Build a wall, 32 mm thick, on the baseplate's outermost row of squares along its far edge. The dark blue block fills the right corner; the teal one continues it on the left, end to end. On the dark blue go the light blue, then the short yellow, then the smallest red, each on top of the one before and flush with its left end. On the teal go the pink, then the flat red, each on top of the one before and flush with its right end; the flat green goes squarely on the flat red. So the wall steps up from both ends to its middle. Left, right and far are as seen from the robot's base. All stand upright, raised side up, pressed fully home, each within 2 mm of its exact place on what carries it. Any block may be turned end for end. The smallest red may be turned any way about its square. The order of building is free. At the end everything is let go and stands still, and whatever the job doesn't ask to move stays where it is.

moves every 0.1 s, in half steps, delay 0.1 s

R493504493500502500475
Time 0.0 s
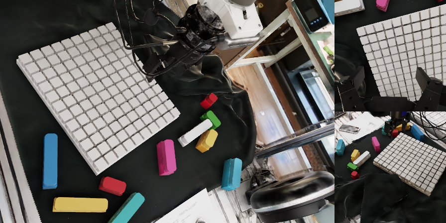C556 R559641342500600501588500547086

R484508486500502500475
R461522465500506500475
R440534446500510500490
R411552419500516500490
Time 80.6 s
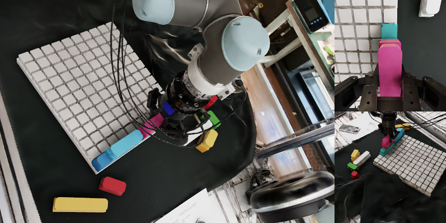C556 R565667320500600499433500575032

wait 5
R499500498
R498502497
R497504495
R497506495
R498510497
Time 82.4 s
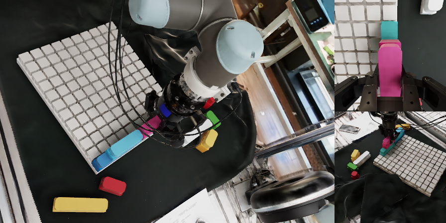C556 R564670320500600499434501575032

R501508502
R500506500
R500504500
hold
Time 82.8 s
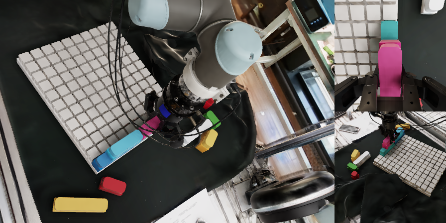C556 R564671320500600499434500575032

hold
hold
R500506500
R500510500
R500514500
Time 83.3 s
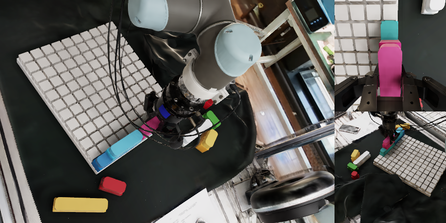C556 R564671320500600499433500575032

R500516500
R500516500
R500514500
R500510500
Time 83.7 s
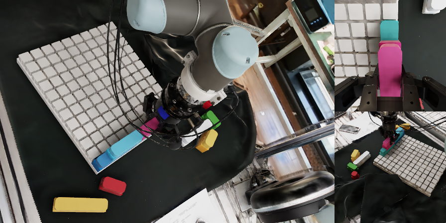C556 R564673320500600499433500575032

R500508500
R500506500
R500506500
R500506500
R500506500
R500504500
R500504500
R500504500
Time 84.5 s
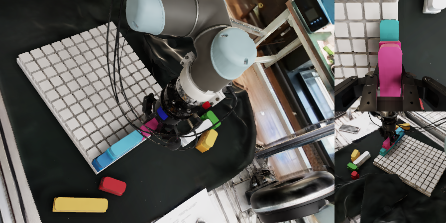C556 R564674320500600499433501575032

R500504500
R500504500
R500504500
R500504500
R500504500
R500504500
R500504500
R500504500
R500502500500500500514
R500500500500500500514
R500500500500500500514
R500500500500500500514
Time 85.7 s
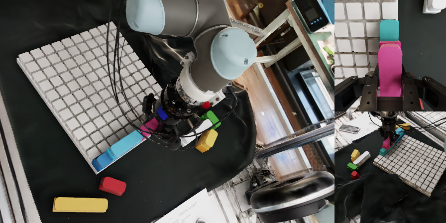C556 R564674320500600499433501575036

R498498501498500501510
hold
hold
R500496500
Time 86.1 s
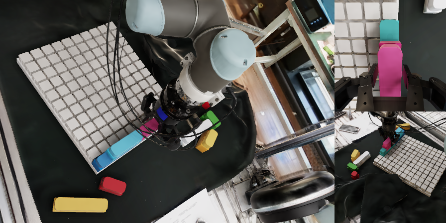C556 R564674320500600499433500575046

R500496500
hold
hold
hold
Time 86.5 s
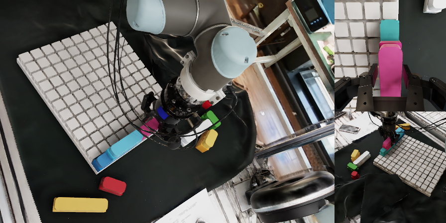C556 R564674320500600498433501575046

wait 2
R500488500
R499476498
R496440490502506499500
R495408482502512499500
R482384450500534500500
R471370421500552500500
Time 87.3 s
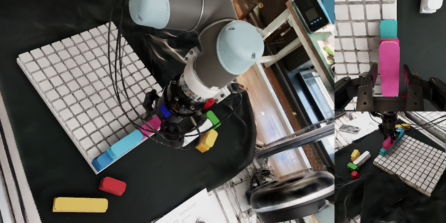C556 R564666319500600499436501577046

R455398381500580500500
R442428350502602499500
R435486331502614499500
R431534321502620499500
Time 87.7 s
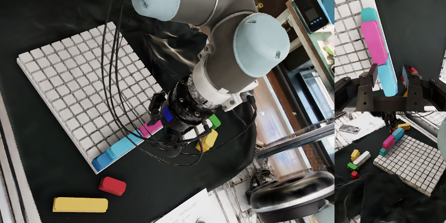C556 R558654304499600499466501594046

R437580341502606499500
R445612362500592500500
R459620398500568500500
R471620428500548500500
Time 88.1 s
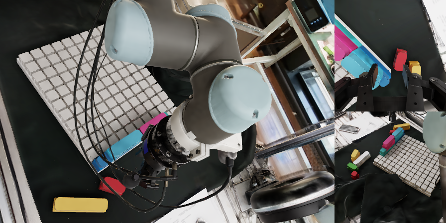C556 R551663285499600499508501600046

R481600455500530500500
R488580474500516500500
R494556487502508499500
R496536493
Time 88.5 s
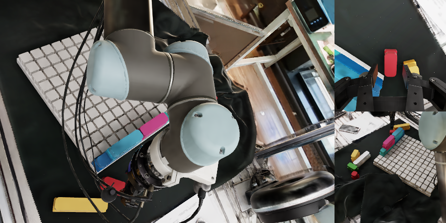C556 R549674280499600499520501598046

R498522497
R499514498
R500508500
R500506500
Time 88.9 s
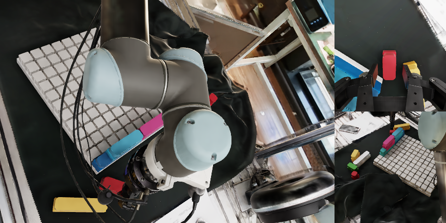C556 R549676280500600500521501598046

hold
hold
hold
hold
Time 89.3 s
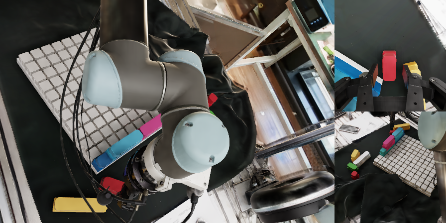C556 R549677280500600500521500598046

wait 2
R500508500
R500516500
R500542500
R501566502
R500580500
R501586502
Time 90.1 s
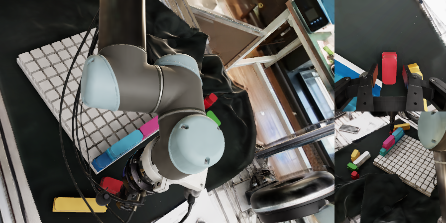C556 R549682280500600500521500598046

R500572500
R498556501
R498538501
R500524500
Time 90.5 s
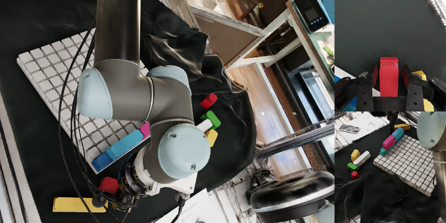C556 R549690280500600500521500598046

R500514500
R500510500
R500506500
R500504500
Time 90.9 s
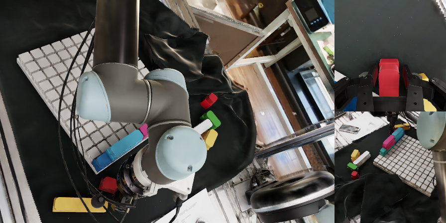C556 R549692280500600500521500598046

hold
hold
hold
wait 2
R500500500498500501460
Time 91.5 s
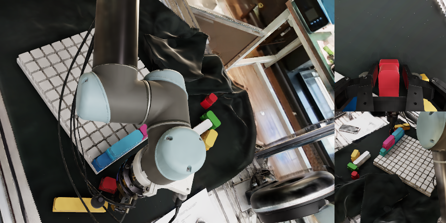C556 R549692280500600500521500598046

R500500500498500501460
R500498500500500500460
R501496502
R500494500500500500468
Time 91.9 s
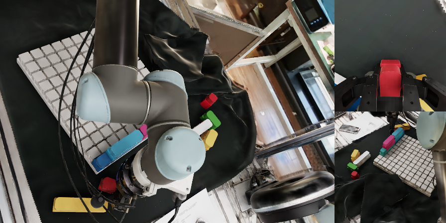C556 R549693280499600500521500598032

R500494500500500500468
R500480500500500500468
R502470499
R500446500
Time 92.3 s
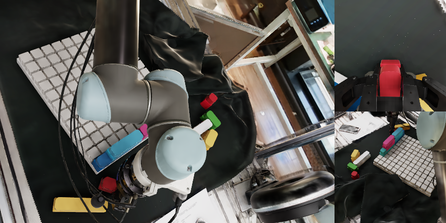C556 R549691280499600500521500598032

R500426500
R500428500
R500436500
R500456500
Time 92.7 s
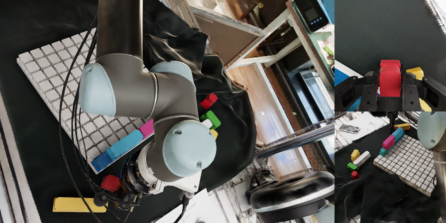C556 R549683280499600500521500598032

R500472500
R500484500
R500492500
R500496500
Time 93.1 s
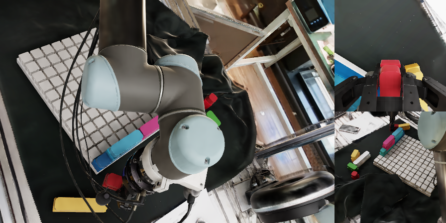C556 R549680280499600500521500598032

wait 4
R500488500
R500476500
R502446503500498500490
R503418508500496500490
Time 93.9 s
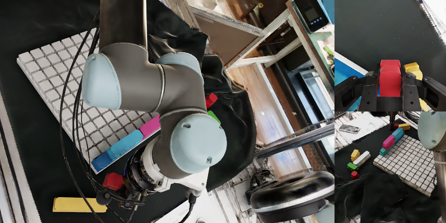C556 R549678280499600500521500598032

R510382527500482500490
R517356546500470500490
R531358582500446500490
R542368613500426500490
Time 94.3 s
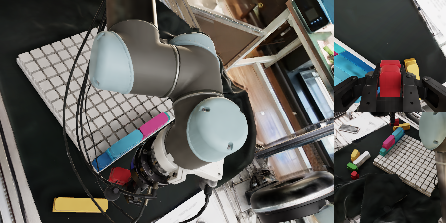C556 R550663284499600500512500599032

R554410644500404500490
R562450667500390500490
R560494668500390500490
R557526660500394500490
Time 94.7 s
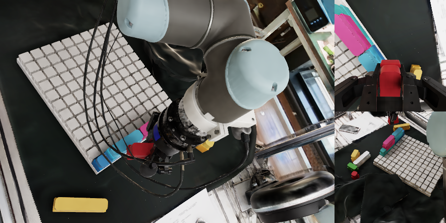C556 R557653301500600500473500596032

R547548634500412500490
R538560611500428500490
R525556577500450500490
R516548551500466500490
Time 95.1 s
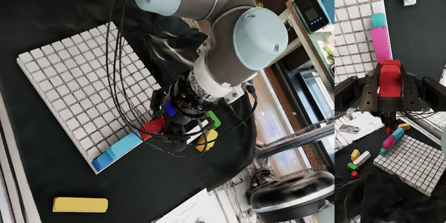C556 R563658316500600499440501580032

R509534530500480500490
R505524516500490500490
R503514508
R500508504
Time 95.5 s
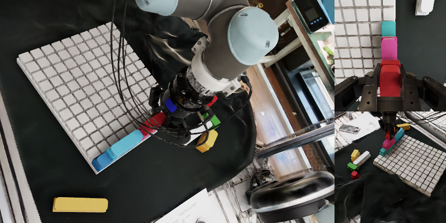C556 R564662320500600499434501575032

R499506503
R499504503
hold
hold
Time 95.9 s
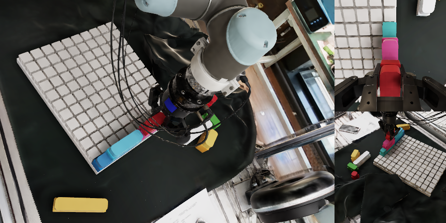C556 R564662320500600499434501575032

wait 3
R502500499
R503502501
R503506501
R501508502
R500514500
R500516500
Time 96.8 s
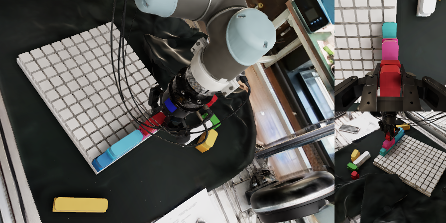C556 R564663320500600499434501575032

R500518500
R500518500
R500516500
R500516500
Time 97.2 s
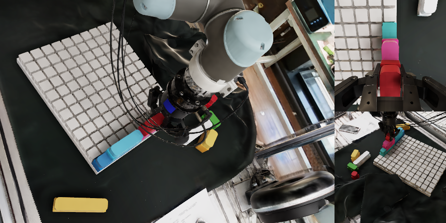C556 R564664320500600499434501575032

R500512500
R500510500
R500508500
R498508501
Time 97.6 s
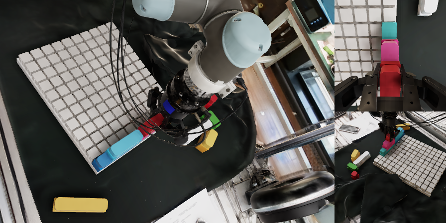C556 R564666320500600499434501575032

R498506501
R498506501
R498504501
hold
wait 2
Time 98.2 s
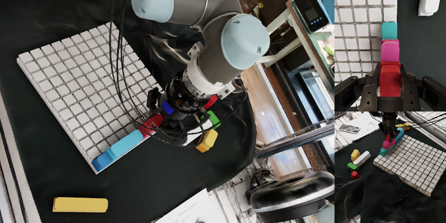C556 R564666320500600499434501575032

R500506500
R500510500
R502514499
R502518499
R502516499
R502514499
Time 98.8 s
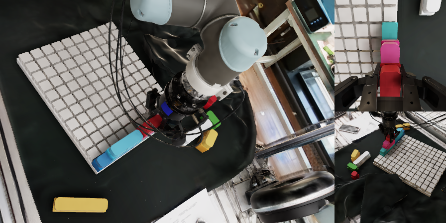C556 R564668320500600500434500575032

R502510499
R502508499
R500506500
R502504499
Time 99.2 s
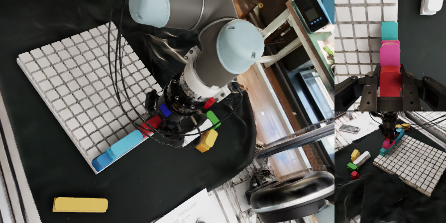C556 R564669320500600500434501575032

hold
hold
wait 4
R500502500500498500519
R500500500500498500519
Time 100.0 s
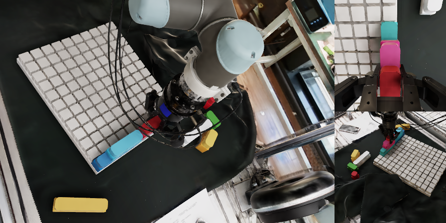C556 R564669320500600499434501575032

R500500500500498500519
R500500500500500500519
R500498500500500500513
hold
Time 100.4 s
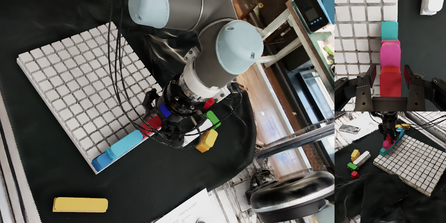C556 R564669320500600500434500575051

hold
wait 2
R502486499500500500527
R503476501500500500527
R515446505500500500527
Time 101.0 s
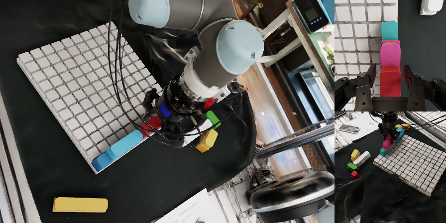C556 R564669320500600500434500575051

R525422510500500500526
R563414524497498499512
R596416536
R634446550
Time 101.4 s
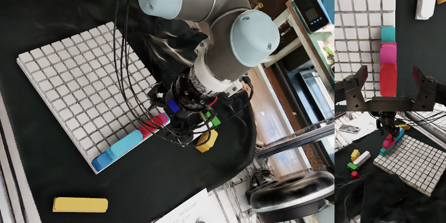C556 R569660322500600499434501575077

R663476562500496500500
R679512569
R688542572
R688566572
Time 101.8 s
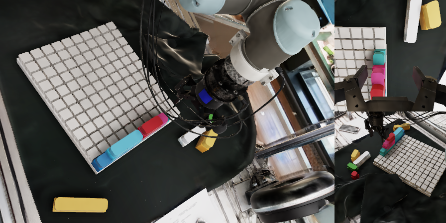C556 R588658329500600499433501574078

R687580570500496500500
R674588565
R660590561
R635584552
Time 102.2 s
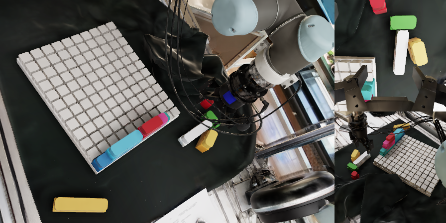C556 R610667337500600499432501573078

R613578544
R583562533
R560550523
R537534514
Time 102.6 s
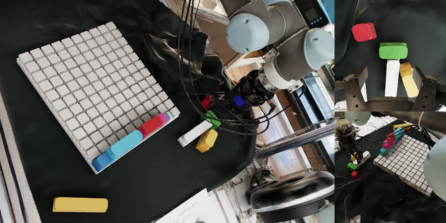C556 R623676342500600499431501573078

R521522508
R512514504
R507508503
R502506503
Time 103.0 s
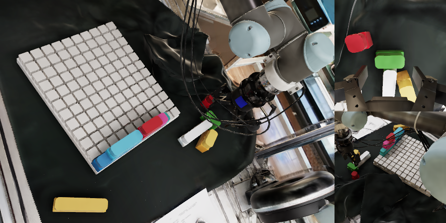C556 R625678342500600499431501573078

R501502502
hold
hold
hold
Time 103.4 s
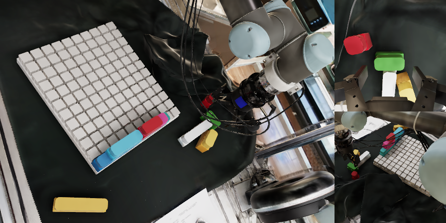C556 R625679343500600499431500573078

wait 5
R499506498500498500500
R500516500
R500540500
R500562500
R500576500
R500582500
